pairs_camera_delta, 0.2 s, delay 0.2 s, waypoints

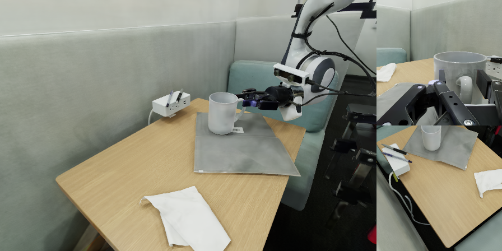R 175 -83 596, -95 12 -30, -32 -50 81, 46. Camera 353, 0 -85 -52

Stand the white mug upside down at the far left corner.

position x=-5 y=+2 z=+6 rotation rx=+0.0 ry=+1.8 rz=-0.4 grip=-1
